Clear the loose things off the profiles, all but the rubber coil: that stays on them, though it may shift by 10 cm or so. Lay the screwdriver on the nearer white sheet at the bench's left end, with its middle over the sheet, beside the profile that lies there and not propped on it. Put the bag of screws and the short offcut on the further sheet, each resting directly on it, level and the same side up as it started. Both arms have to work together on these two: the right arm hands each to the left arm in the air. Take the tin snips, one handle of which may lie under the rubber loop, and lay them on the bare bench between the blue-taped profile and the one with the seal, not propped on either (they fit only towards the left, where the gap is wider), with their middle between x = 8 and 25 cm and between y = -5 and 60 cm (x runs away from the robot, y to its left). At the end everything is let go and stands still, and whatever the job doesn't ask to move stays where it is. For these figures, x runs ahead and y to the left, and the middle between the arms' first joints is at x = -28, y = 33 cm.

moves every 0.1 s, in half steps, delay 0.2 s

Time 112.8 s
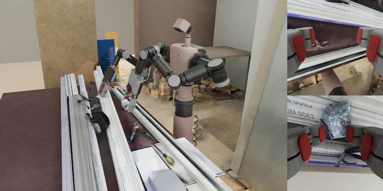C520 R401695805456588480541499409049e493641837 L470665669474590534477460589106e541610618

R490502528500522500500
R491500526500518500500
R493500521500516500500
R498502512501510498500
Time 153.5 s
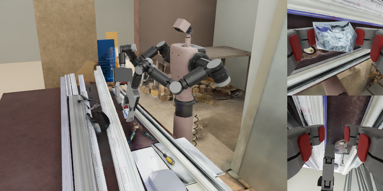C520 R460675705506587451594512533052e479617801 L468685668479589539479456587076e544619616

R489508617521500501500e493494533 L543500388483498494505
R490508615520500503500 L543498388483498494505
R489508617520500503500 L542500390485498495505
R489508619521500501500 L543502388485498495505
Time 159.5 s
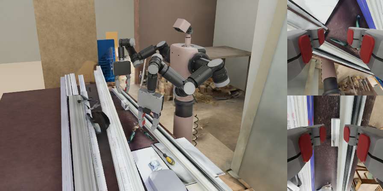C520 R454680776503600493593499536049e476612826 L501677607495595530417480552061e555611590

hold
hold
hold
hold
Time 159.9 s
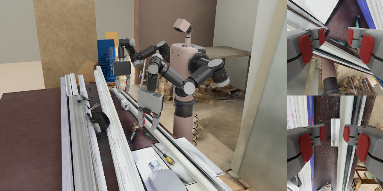C520 R454680776503600493593499536050e476612826 L501677607495595530417480552060e555611590

hold
hold
hold
hold
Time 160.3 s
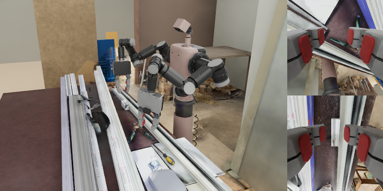C520 R454680776503600493593499536051e476612826 L501677607495595530417480552058e555611590

hold
hold
hold
hold
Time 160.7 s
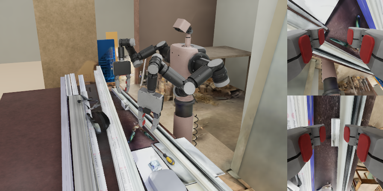C520 R454680776503600493593499536049e476612826 L501677607495595530417480552061e555611590

hold
hold
hold
hold
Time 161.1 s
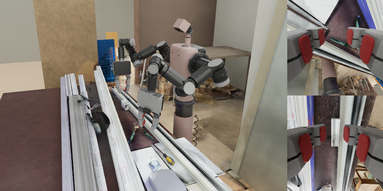C520 R454680776503600493593499536051e476612826 L501677607495595530417480552062e555611590

hold
hold
hold
hold
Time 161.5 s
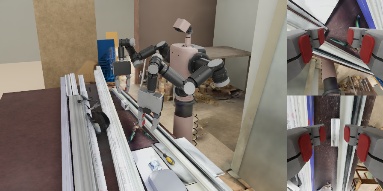C520 R454680776503600493593499536051e476612826 L501677607495595530417480552058e555611590

hold
hold
hold
hold
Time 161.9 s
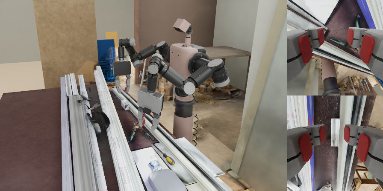C520 R454680776503600493593499536049e476612826 L501677607495595530417480552061e555611590

hold
hold
hold
hold
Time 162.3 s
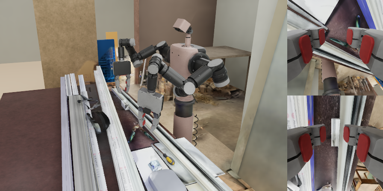C520 R454680776503600493593499536051e476612826 L501677607495595530417480552062e555611590

hold
hold
hold
hold
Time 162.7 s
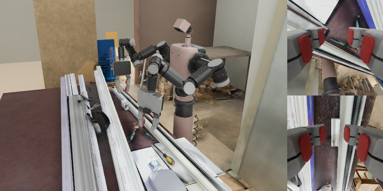C520 R454680776503600493593499536051e476612826 L501677607495595530417480552060e555611590

hold
hold
hold
hold
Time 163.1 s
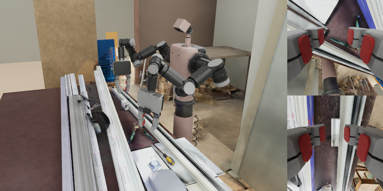C520 R454680776503600493593499536049e476612826 L501677607495595530417480552061e555611590

hold
hold
hold
hold
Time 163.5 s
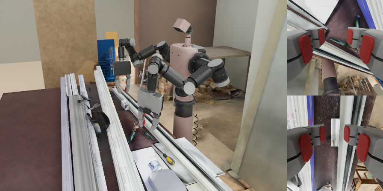C520 R454680776503600493593499536049e476612826 L501677607495595530417480552062e555611590

hold
hold
hold
hold
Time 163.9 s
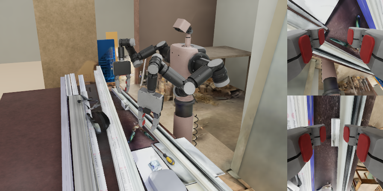C520 R454680776503600493593499536051e476612826 L501677607495595530417480552058e555611590

hold
hold
hold
hold
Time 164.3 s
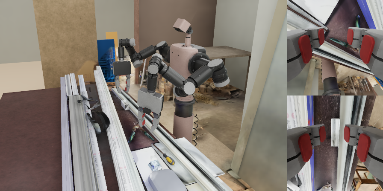C520 R454680776503600493593499536050e476612826 L501677607495595530417480552061e555611590

R500520500
R503542499
R503564497
R504576495502498501500
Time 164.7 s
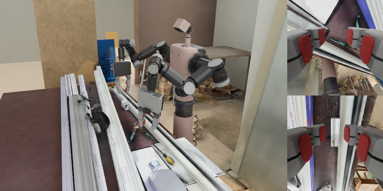C520 R454684776504600493593499536049e477615827 L501677607495595530417480552062e555611590

R505564498
R504546499
R503538499
R503538499
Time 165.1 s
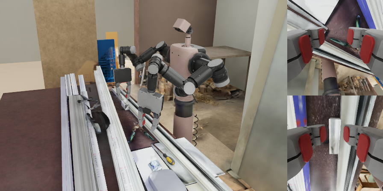C520 R455697775503600493593499536051e479622828 L501677607495595530417480552058e555611590

R503536499
R503534499
R501518498500500500487
R500506500500500500486
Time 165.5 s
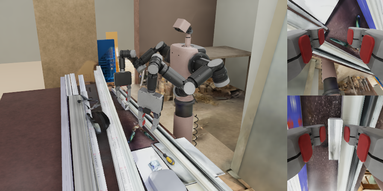C520 R455705774503600493593499537051e480626829 L501677607495595530417480552061e555611590

hold
hold
hold
hold
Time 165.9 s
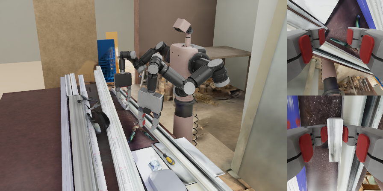C520 R455705774503600493593499536038e481627829 L501677607495595530417480552062e555611590

hold
hold
hold
hold
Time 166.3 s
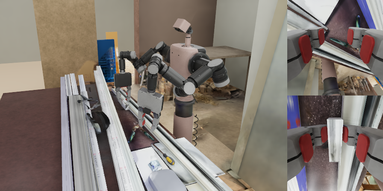C520 R455705774503600493593499537037e481627829 L501677607495595530417480552060e555611590

hold
hold
hold
hold
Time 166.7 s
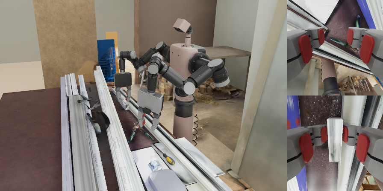C520 R455705774503600493593499537037e481627829 L501677607495595530417480552061e555611590

hold
hold
hold
hold
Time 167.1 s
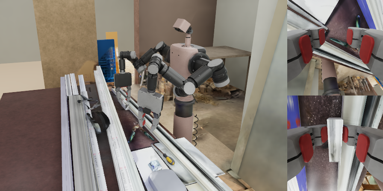C520 R455705774503600493593499537037e481627829 L501677607495595530417480552062e555611590

hold
hold
hold
hold
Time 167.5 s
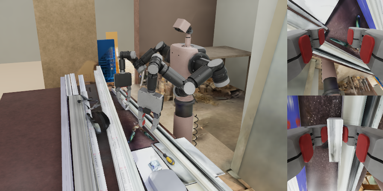C520 R455705774503600493593499537037e481627829 L501677607495595530417480552060e555611590

hold
hold
hold
hold
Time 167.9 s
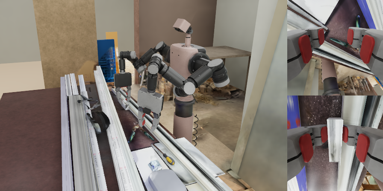C520 R455705774503600493593499537037e481627829 L501677607495595530417480552060e555611590

hold
hold
hold
hold
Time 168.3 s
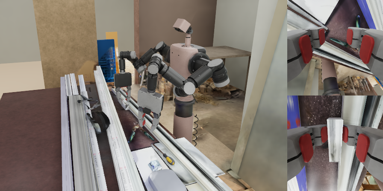C520 R455705774503600493593499537037e481627829 L501677607495595530417480552060e555611590

hold
hold
hold
hold
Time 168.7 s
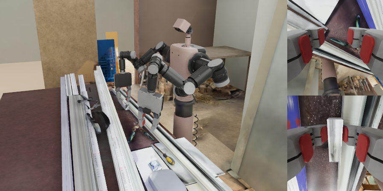C520 R455705774503600493593499537037e481627829 L501677607495595530417480552058e555611590

hold
hold
hold
hold
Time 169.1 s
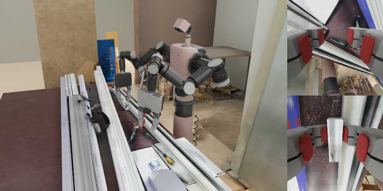C520 R455705774503600493593499537037e481627829 L501677607495595530417480552061e555611590

hold
hold
hold
hold
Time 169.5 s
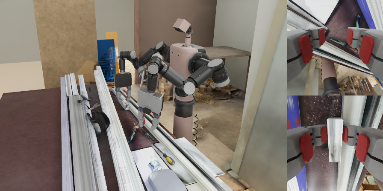C520 R455705774503600493593499537037e481627829 L501677607495595530417480552062e555611590

R500500500500500500487
R500500500500500500487
hold
hold
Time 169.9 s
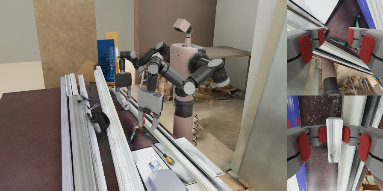C520 R455705774503600493593500537021e481627829 L501677607495595530417480552059e555611590

hold
hold
hold
hold
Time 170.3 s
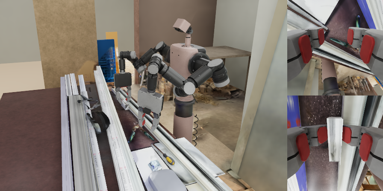C520 R455705774503600493593500537024e481627829 L501677607495595530417480552060e555611590

hold
hold
hold
hold
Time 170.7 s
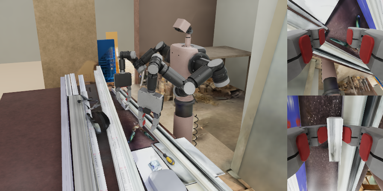C520 R455705774503600493593500537024e481627829 L501677607495595530417480552062e555611590

hold
hold
hold
hold
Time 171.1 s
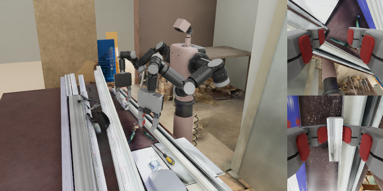C520 R455705774503600493593500537024e481627829 L501677607495595530417480552059e555611590

hold
hold
hold
hold
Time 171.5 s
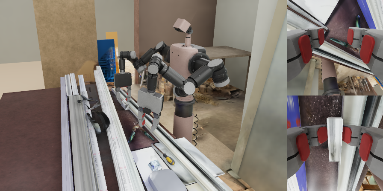C520 R455705774503600493593500537024e481627829 L502677607495595530417480552060e555611590

hold
hold
hold
hold
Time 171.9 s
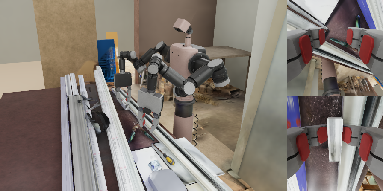C520 R455705774503600493593500537024e481627829 L502677607495595530417480552062e555611590

hold
hold
hold
hold
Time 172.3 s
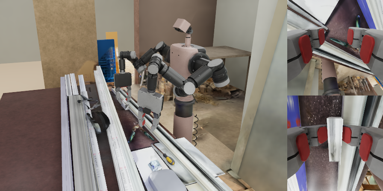C520 R455705774503600493593500537024e481627829 L502677607495595530417480552059e555611590

hold
hold
hold
hold
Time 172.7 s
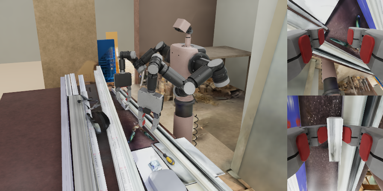C520 R455705774503600493593500537024e481627829 L502677607495595530417480552061e555611590

hold
hold
hold
hold
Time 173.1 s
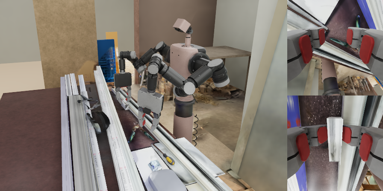C520 R455705774503600493593500537024e481627829 L502677607495595530417480552060e555611590

hold
hold
hold
hold
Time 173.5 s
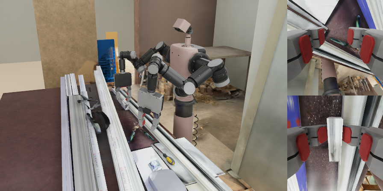C520 R455705774503600493593500537024e481627829 L502677607495595530417480552060e555611590

hold
hold
hold
hold
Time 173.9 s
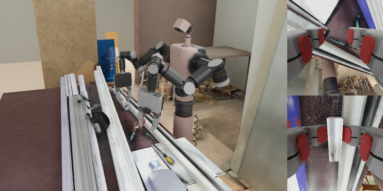C520 R455705774503600493593500537024e481627829 L502677607495595530417480552060e555611590

hold
hold
hold
hold
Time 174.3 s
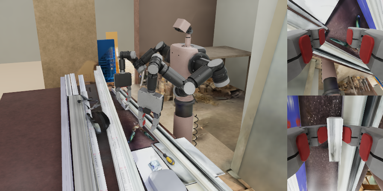C520 R455705774503600493593500537024e481627829 L502677607495595530417480552062e555611590

hold
hold
hold
hold
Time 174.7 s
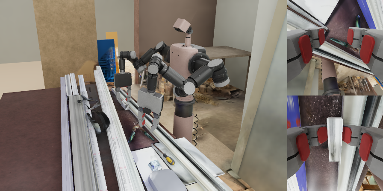C520 R455705774503600493593500537024e481627829 L502677607495595530417480552059e555611590

hold
hold
hold
hold
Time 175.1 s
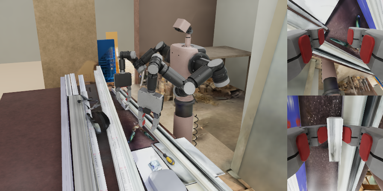C520 R455705774503600493593500537024e481627829 L502677607495595530417480552061e555611590

hold
hold
hold
hold
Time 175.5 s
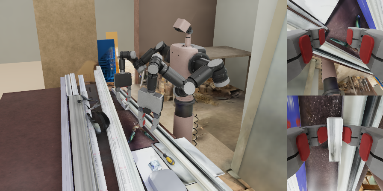C520 R455705774503600493593500537024e481627829 L502677607495595530417480552062e555611590

hold
hold
hold
hold
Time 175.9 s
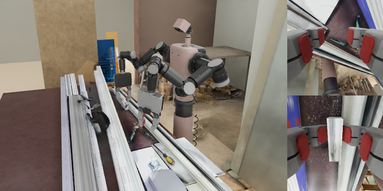C520 R455705774503600493593500537024e481627829 L502677607495595530417480552060e555611590

hold
hold
hold
R500492500
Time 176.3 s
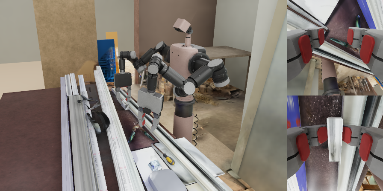C520 R455705774503600493593500537024e481626829 L502677607495595530417480552061e555611590

R498484499
R498472499
R496462499
R496454494
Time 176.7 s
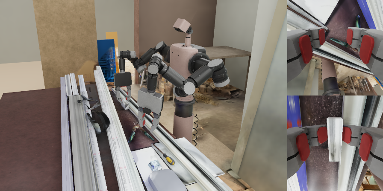C520 R455703775503600494593499536024e480625828 L502677607495595530417480552062e555611590

R494450492
R493456489
R493464489
R498480493
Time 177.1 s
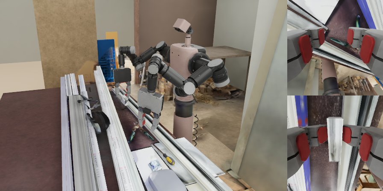C520 R454693773503600494593499537024e478620826 L502677607495595530417480552058e555611590

R499494497
hold
hold
hold
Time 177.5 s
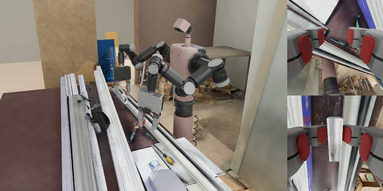C520 R453691773503600494593499536024e477618825 L502677606495595530417480552061e555611590

hold
hold
hold
hold
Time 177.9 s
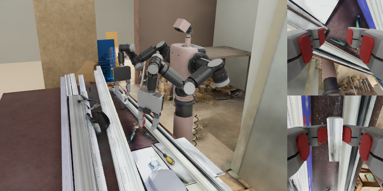C520 R453691773503600494593499536024e477618825 L502677606495595530417480552062e555611590

hold
hold
hold
hold
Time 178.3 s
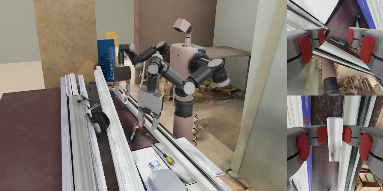C520 R453691773503600494593499536024e477618825 L502677606495595530417480552058e555611590

hold
hold
hold
hold
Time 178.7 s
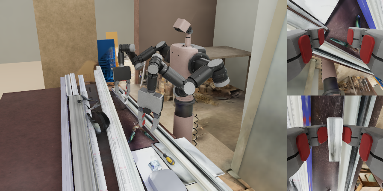C520 R453691773503600494593499536024e477618825 L502677606495595530417480552061e555611590

hold
hold
hold
hold
